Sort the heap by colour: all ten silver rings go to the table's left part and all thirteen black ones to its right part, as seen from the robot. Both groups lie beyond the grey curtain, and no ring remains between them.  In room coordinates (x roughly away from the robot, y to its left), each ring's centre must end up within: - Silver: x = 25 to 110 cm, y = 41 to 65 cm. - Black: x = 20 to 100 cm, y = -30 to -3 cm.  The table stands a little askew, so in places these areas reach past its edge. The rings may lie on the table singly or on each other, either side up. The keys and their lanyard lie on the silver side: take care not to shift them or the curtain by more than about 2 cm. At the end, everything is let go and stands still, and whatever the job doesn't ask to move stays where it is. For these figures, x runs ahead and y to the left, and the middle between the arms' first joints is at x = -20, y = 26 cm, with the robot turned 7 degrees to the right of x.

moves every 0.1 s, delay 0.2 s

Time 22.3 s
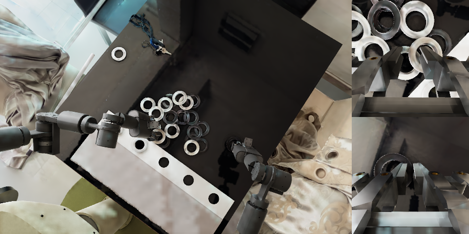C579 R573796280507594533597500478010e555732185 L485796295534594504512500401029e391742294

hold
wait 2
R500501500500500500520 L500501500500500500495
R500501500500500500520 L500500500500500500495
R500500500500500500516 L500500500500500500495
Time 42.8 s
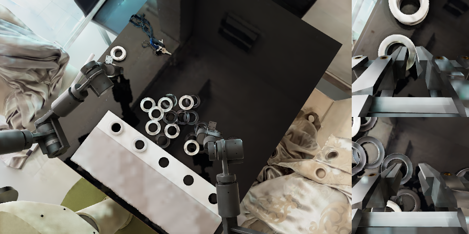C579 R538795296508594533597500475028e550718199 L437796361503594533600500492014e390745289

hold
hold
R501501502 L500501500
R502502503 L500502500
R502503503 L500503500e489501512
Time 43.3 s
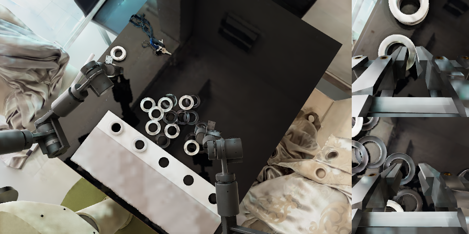C579 R538795296508594533597501475028e549718200 L437796361503594533600500492014e390745289

R501503503 L500503500e486501515
R501502503 L498502501
R501502503 L499501501
R501502503 L500502500
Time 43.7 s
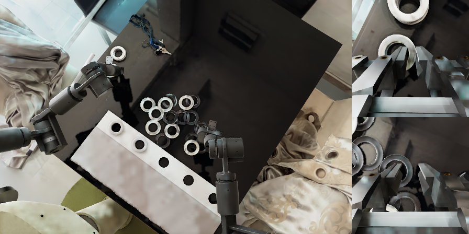C579 R539796297508594532597500475028e548718200 L437797361503594533600500492014e386745292

R501501502 L500502499e490499512
R501502501 L500502500e488499515
R500502501 L499502501
R500502500
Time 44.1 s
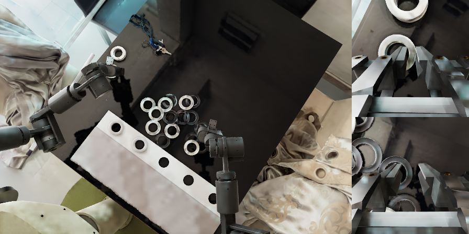C579 R540797298508594532597500475028e548718201 L437797361503594533600500492014e384745294

R500502500 L500502500
R500503500 Le492498509
R500502500 L500502500e491498511
R500502500 L499502500
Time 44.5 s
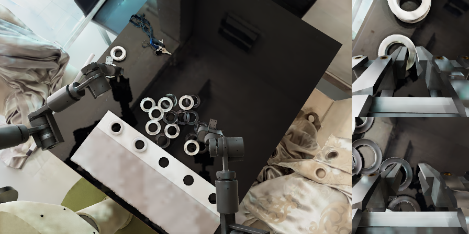C579 R540797298508594533597500475028e548718201 L437798361503594533600500492014e382745296

R500503500 L500502500
R500503500
R500503500 L500501500
Le494498508
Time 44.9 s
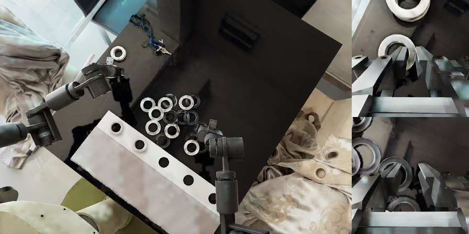C579 R540798298508594533597500475028e547718201 L437798361503594533600500491014e380745298

Le494498508
hold
hold
hold
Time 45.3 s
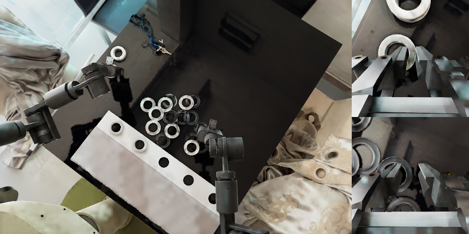C579 R540799298508594533597500475028e547719201 L437798361503594533600500492014e379744300

hold
hold
hold
hold
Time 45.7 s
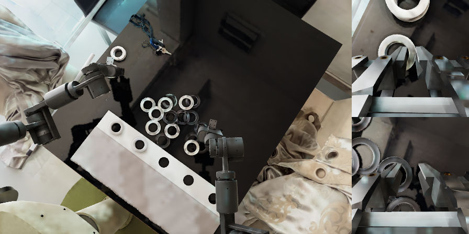C579 R540799298508594533597500475028e547719201 L437798361503594533600500491014e379744300

hold
R500500500500500500495 L500501500500500500517
R500500500500500500495 L500501500500500500517
R500500500500500500495 L500500500500500500513
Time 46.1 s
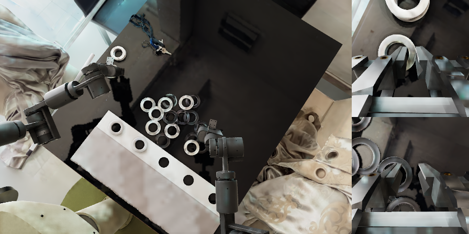C579 R540799298508594533597500475028e547719201 L437798361503594533600500491014e379744300

R500500501500500500495
R500500501500500500495
R500500500500500500495
R500500500500500500495
